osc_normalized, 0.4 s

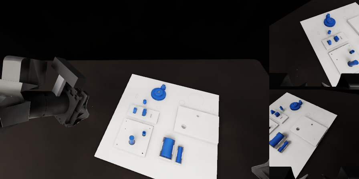R 246 -337 138, 67 19 -71, 26 -97 -2, 28. L 406 125 131, 51 -48 -72, -69 -72 -1, 31. Camera 175 -36 559, 59 0 -80, 0 -100 -1

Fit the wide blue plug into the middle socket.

[0.003, 0.001, 0.004, 0.000, 0.000, 0.000, 0.22, 0.004, 0.000, 0.004, -0.001, -0.003, 0.000, 0.18]
